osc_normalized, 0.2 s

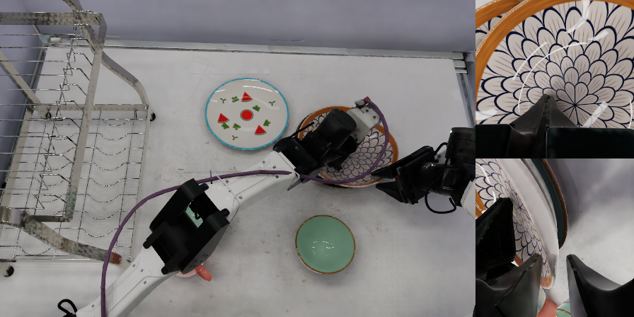R 354 -283 78, 47 31 -82, -71 -42 -57, 27. L 444 -217 44, 55 -63 -56, -76 -65 0, 0. Camera -9 25 908, 43 0 -90, 3 -100 1

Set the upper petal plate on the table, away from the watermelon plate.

[0.002, -0.001, -0.002, 0.001, 0.003, -0.004, 0.42, 0.000, -0.002, 0.004, 0.000, 0.000, 0.000, 1.00]
